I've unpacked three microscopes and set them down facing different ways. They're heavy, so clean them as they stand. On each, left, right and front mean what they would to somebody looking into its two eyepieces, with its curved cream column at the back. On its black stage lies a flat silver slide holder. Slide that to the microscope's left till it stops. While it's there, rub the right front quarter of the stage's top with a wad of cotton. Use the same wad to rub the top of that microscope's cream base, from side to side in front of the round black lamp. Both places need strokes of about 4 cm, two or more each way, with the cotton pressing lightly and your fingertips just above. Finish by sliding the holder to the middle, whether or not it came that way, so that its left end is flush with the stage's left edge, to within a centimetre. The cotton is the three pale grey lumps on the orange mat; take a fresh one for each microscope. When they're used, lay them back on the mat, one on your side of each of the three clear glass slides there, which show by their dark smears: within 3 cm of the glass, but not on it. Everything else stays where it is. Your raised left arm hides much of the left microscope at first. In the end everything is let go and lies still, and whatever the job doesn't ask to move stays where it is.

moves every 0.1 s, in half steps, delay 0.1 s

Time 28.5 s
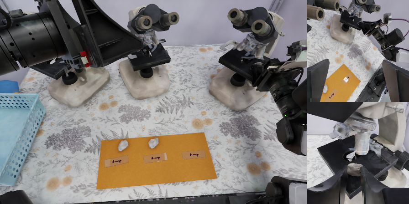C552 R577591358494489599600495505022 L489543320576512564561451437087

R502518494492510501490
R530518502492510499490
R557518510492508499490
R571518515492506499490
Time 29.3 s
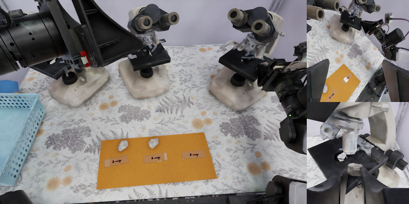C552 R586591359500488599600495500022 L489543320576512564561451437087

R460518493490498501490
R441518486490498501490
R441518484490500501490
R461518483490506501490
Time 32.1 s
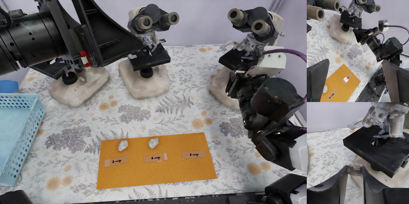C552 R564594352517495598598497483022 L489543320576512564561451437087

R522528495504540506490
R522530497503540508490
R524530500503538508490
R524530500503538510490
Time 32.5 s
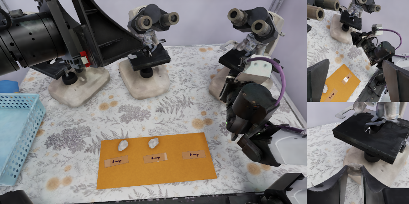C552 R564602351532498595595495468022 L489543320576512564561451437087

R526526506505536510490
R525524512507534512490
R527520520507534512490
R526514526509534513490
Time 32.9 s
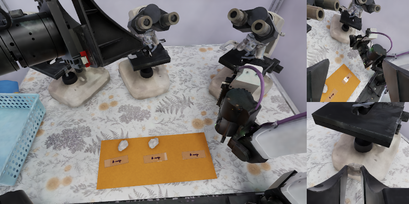C552 R568611351545501589589493455022 L489543320576512564561451437087

R530510534511534513490
R536514534509536511490
R532510528509530509490
R528504526509526509490
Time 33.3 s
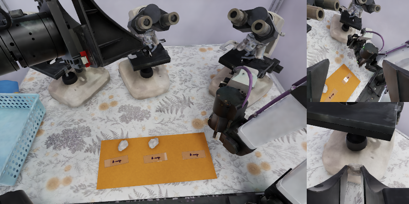C552 R571615354556502583583495444022 L489543320576512564561451437087

R525498524509522509490
R525498524507520508490
R521498523506518506490
R519502519504516504490
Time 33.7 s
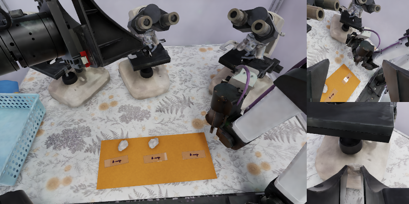C552 R574617356563501578578498437022 L489543320576512564561451437087

R519506519502516502490
R519508517500516502490
R519504517500516502490
R513500515502512502490
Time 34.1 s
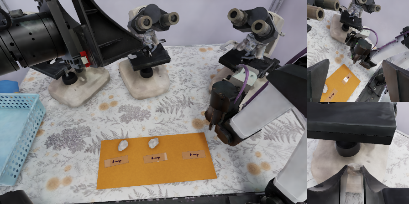C552 R576619358567502574574500433022 L489543320576512564561451437087

R511500511500510500490
R510502507498508500490
R508498506500506500490
R507496508500506500490
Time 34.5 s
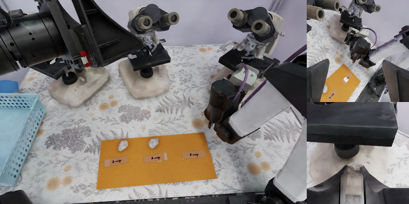C552 R576619359568502573573500432022 L489543320576512564561451437087

R507496508500506500490
R506496506
R504500504
hold
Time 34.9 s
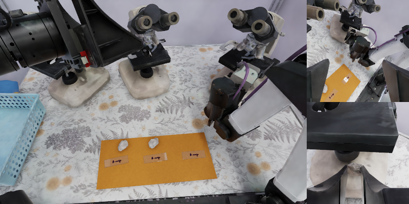C552 R577618360569502572572501431022 L489543320576512564561451437087

hold
hold
hold
hold
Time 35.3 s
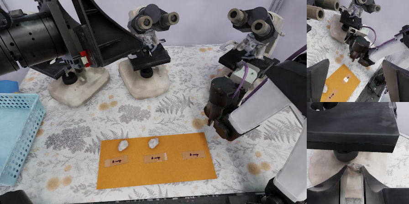C552 R577619360570502571571500430022 L489543320576512564561451437087

R500510498
R502518496
R502526498
R502524498
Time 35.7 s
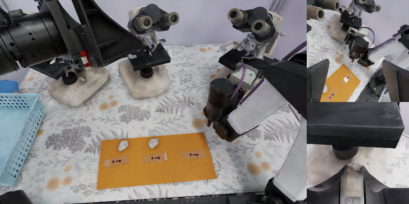C552 R577622359570503571571497430022 L489543320576512564561451437087

R502516498506500502490
R500510498506500502490
R490510507
R481510519
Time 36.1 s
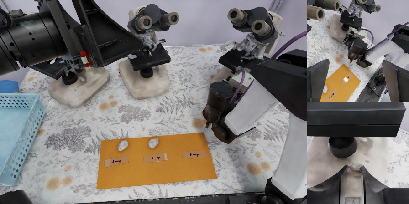C552 R577623359572501570570501428022 L489543320576512564561451437087

R461510540496494500490
R444510559494492500490
R438512562494488500490
R442516554492486499490
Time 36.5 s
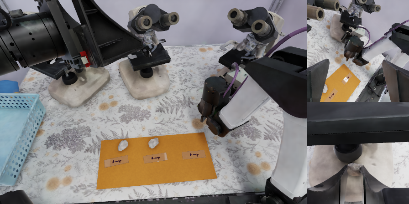C552 R575622365575500566566503425022 L489543320576512564561451437087

R467520516490486497490
R489520491490486497490
R510520467492486497490
R528520446492486497490
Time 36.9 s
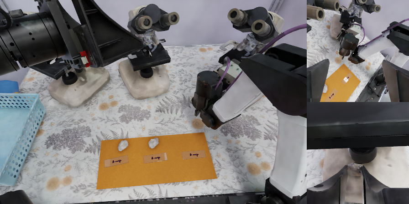C552 R572622368574500567567504426022 L489543320576512564561451437087

R534518438490488495490
R538518438488494493490
R522514467488498493490
R507514490488500493490
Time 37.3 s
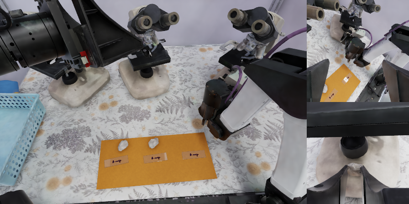C552 R574623363570500571571507430022 L489543320576512564561451437087

R485514517487500491490
R466512538487500491490
R459512545488498493490
R455516541488494493490
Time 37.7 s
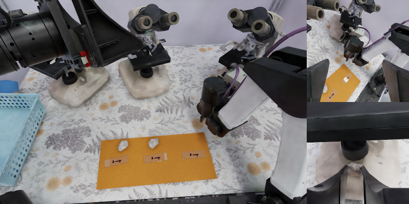C552 R573622367573500568568506427022 L489543320576512564561451437087

R477518511488492493490
R493518490488490495490
R512518465488488495490
R530520444488488495490
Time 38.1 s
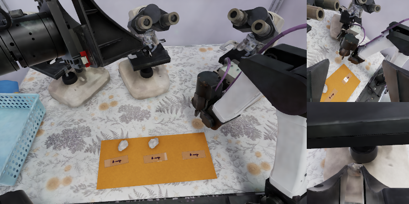C552 R572622369574500567567505426022 L489543320576512564561451437087

R534520436488488495490
R538516440488492495490
R522514469490496493490
R507514490488500493490
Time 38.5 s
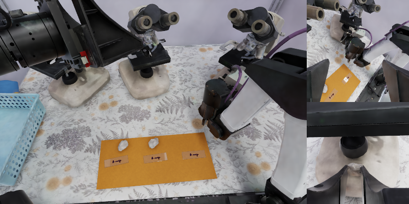C552 R575623362570501571571506430022 L489543320576512564561451437087

R483512519490500493490
R465512540490500493490
R457514547490498493490
R453516543488492493490
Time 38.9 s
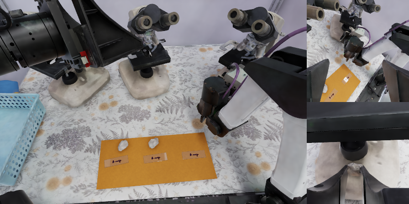C552 R574622365573500568568506427022 L489543320576512564561451437087

R473518514488490493490
R491520491488488495490
R510520467488486495490
R523520451488486495490
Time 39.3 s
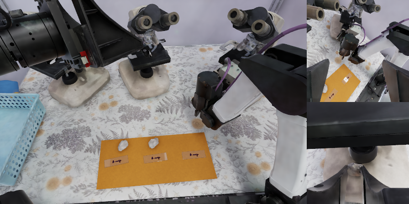C552 R572622369574500567567505426022 L489543320576512564561451437087

R525520448488488495490
R531518450488494493490
R533516454488496493490
R531514460488498493490
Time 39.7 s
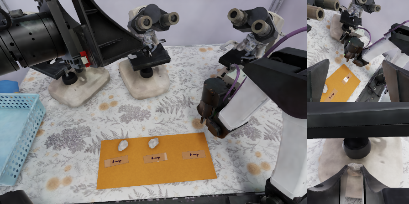C552 R573623364570500572571507430022 L489543320576512564561451437087

R528498466487500491490
R522480473487502491490
R517474477487502491490
R511472483490500493490
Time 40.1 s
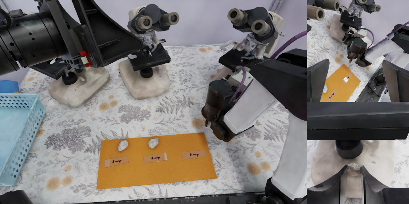C552 R576620361570501571571505430022 L489543320576512564561451437087

R507484484490498493490
R507498484490498493490
R507502486492498494490
R505500488494498496490
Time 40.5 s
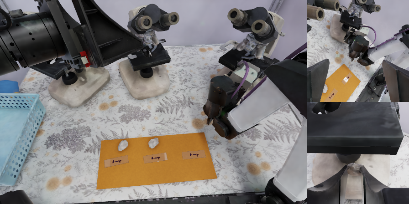C552 R576618361570502571571503430022 L489543320576512564561451437087

R505498488496498496490
R505500488
R505498490
R502496494
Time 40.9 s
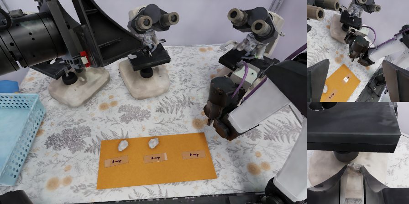C552 R577619359570502571571499430022 L489543320576512564561451437087

R498492500
R498494502
R498498502
hold
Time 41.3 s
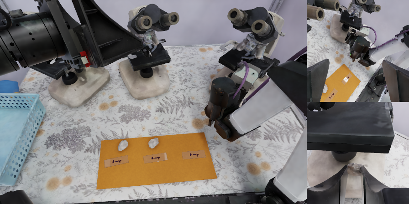C552 R578618359570502571571499430022 L489543320576512564561451437087

hold
hold
hold
hold
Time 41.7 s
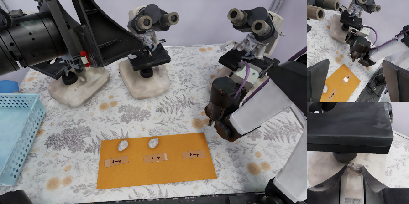C552 R577618359570502571571501430022 L489543320576512564561451437087

hold
R492502494492494497490
R487502489486488495490
R481502483480482493490
R475502480479478491490
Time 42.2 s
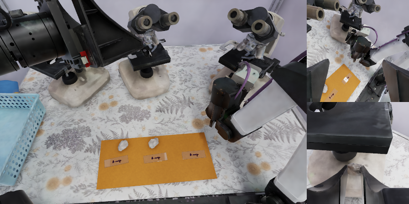C552 R577618358568503573573499432022 L489543320576512564561451437087

R473510478475476488490
R469516476471474486490
R470518474469474484490
R470518472467472484490
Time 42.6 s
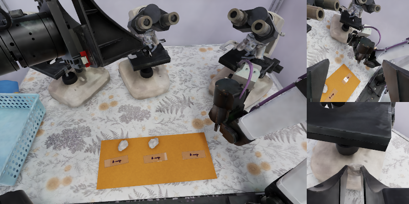C552 R574616355560507580580491441022 L489543320576512564561451437087

R470520470467472482490
R470524468465470482490
R468528466463468480490
R466530462461466479490
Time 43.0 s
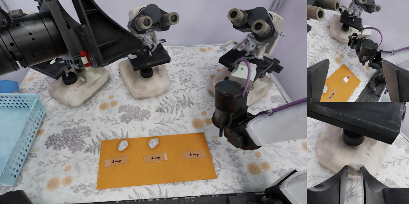C552 R571616352549513586586480454022 L489543320576512564561451437087

R465530458459464477490
R465532456455462477490
R465536452454460475490
R465538450452460475490
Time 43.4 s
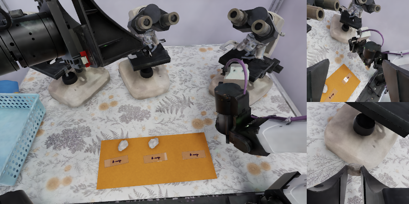C552 R566617347535523591591469473022 L489543320576512564561451437087

R463538448454458475490
R463534448454458475490
R463528450455458475490
R463522450455458475490
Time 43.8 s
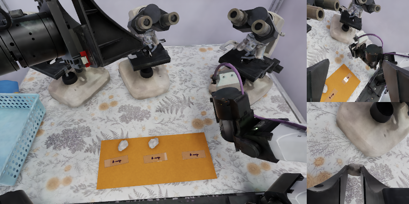C552 R562621340520539590590457498022 L489543320576512564561451437087

R459514453457458477490
R459510453459458479490
R459508453459458479490
R461510449459458479490
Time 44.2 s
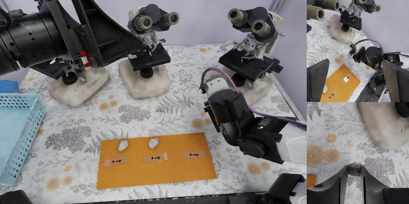C552 R556623334507554584584451524022 L489543320576512564561451437087

R463508450461458481490
R463506448461458481490
R463504448461456481490
R463502448461456481490
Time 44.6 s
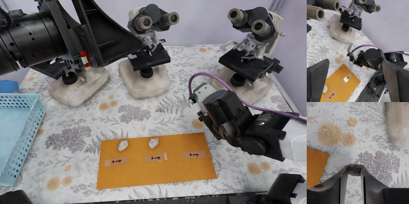C552 R552625328498567574575451546022 L489543320576512564561451437087

R463502448461456481490
R465506446459456479490
R468508444459456479490
R468506442459458479490
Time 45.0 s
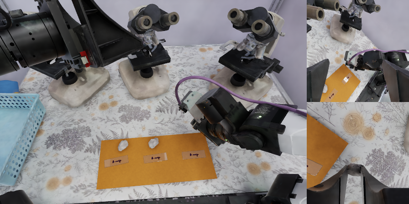C552 R547626322489579560560456567022 L489543320576512564561451437087

R468504442461458481490
R468502442461458481490
R470502442461456481490
R472502440459456481490
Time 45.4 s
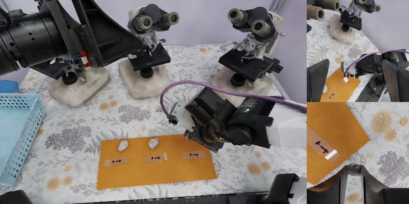C552 R541627315485590541539467586022 L489543320576512564561451437087

R472502440459456481490
R474500438459456481490
R474500438459456479490
R474498438459456479490
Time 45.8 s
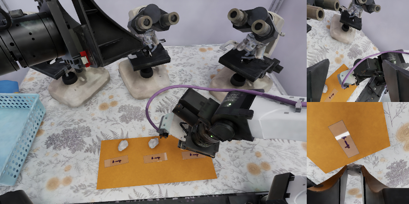C552 R537628309486596524522480596022 L489543320576512564561451437087

R481510447467464484490
R489520457473472486490
R498524468481480489490
R500524476485488491490
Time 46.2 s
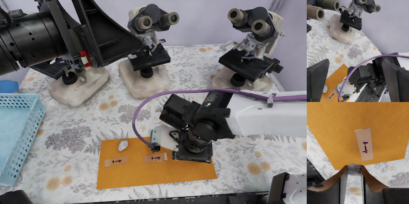C552 R533631303490599507504493600022 L489543320576512564561451437087

R501520484490492493490
R501520488492494495490
R501520488494494496490
R505524486494496496490
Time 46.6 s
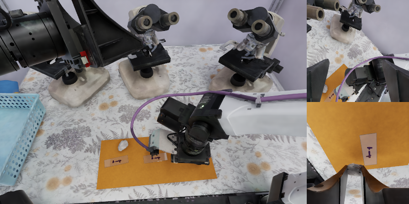C552 R532634303490599505502495600022 L489543320576512564561451437087

R505524486494496496490
R505522488494496496490
R505516488494496494490
R505512488494496494490
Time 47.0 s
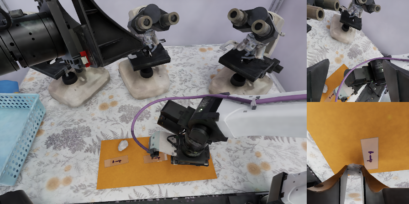C552 R532636303490599505502495600022 L489543320576512564561451437087

R507508486494496494490
R507508486494496494490
R507508486494496494490
R509508487494496494490
R509506489494498494490
